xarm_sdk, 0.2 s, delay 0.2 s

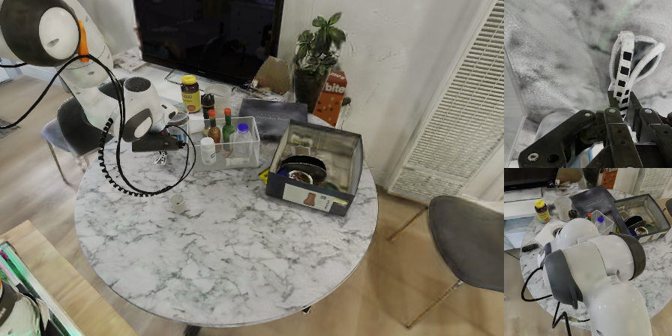R 592 260 28, 20 20 -96, -67 74 1, 14. Camera 131 -473 735, 59 41 -70, 59 -81 3
arm.set_servo_cartesian([591.5, 259.9, 28.4, 179.3, 16.7, -137.8])
arm.set_gripper_position(132)

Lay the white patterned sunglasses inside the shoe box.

arm.set_servo_cartesian([573.3, 215.9, 124.3, 181.3, 15.6, -140.5])
arm.set_gripper_position(0)
